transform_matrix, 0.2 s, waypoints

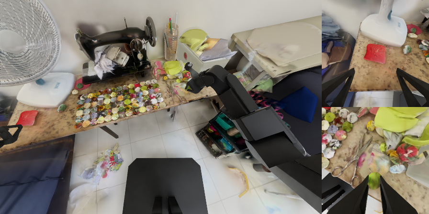R 601 -125 40, 35 36 -86, 71 -70 -1, 24. L 355 653 79, 76 22 -61, 28 -96 1, 99. Base. Camera 217 24 500, 50 0 -87, 0 -100 0
right matrix: 0.611 0.712 0.347 0.601 0.612 -0.702 0.364 -0.125 0.503 -0.011 -0.864 0.040; gripper: 0.024
left matrix: 0.583 0.277 0.764 0.355 0.175 -0.961 0.215 0.653 0.794 0.008 -0.608 0.079; gripper: 0.099
base: 0.000 0.000 0.000

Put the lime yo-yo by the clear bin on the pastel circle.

right matrix: 0.615 0.708 0.347 0.606 0.606 -0.706 0.366 -0.117 0.505 -0.015 -0.863 0.035; gripper: 0.014
left matrix: 0.583 0.277 0.764 0.355 0.175 -0.961 0.215 0.653 0.793 0.008 -0.609 0.079
